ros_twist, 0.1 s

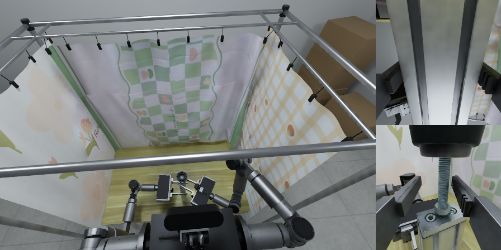R 300 39 351, 52 85 3, 85 -52 1, 38. L 304 22 211, -9 -100 -1, 100 -9 -1, 61. Camera -45 10 1294, 62 -3 -79, -8 -100 -2

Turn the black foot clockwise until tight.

right_twist: {linear: {x: -0.017, y: 0.021, z: -0.012}, angular: {x: 0.25, y: -0.49, z: 1.41}}
right_gripper: {position: 0.038}
left_twist: {linear: {x: -0.007, y: 0.000, z: -0.002}, angular: {x: 0.05, y: 0.02, z: -0.43}}
left_gripper: {position: 0.020}
